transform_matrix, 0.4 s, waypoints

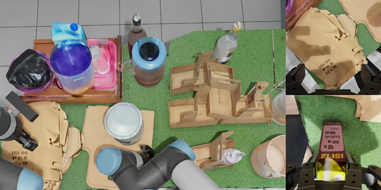R 240 -88 106, -1 -49 -87, 100 -2 0, 37. L 333 307 316, 3 -1 -100, -68 -73 -2, 85. Camera 154 -42 1351, 27 -1 -96, -2 -100 0
right matrix: 0.022 1.000 -0.012 0.240 0.874 -0.025 -0.486 -0.088 -0.486 0.000 -0.874 0.106; gripper: 0.037
left matrix: 0.729 -0.684 0.030 0.333 -0.684 -0.729 -0.006 0.307 0.026 -0.016 -1.000 0.316; gripper: 0.085

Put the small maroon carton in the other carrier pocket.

right matrix: 0.018 1.000 -0.005 0.250 0.876 -0.018 -0.483 -0.108 -0.483 0.004 -0.876 0.176; gripper: 0.000
